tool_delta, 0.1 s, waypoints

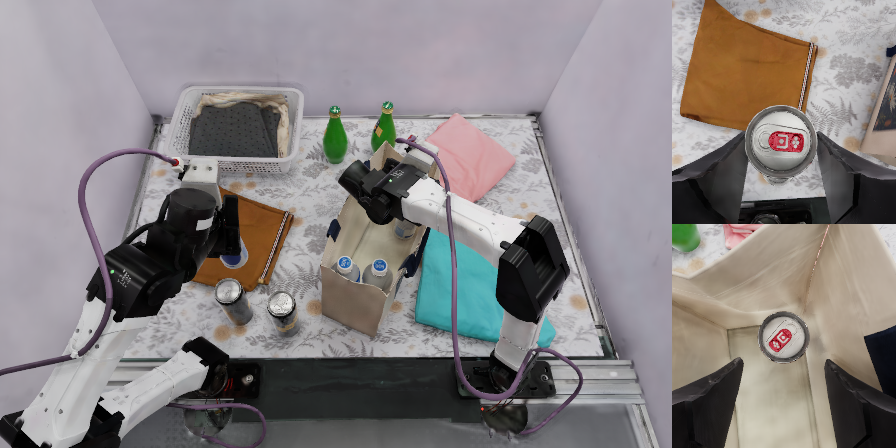R 153 790 541, 47 55 69, 83 -1 -55, 61. L -212 659 393, 3 55 83, 100 1 -4, 53. Camera 971, -1 86 52, 100 1 0

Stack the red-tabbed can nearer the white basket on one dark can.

R499499500500500499501 L473489479504495499459
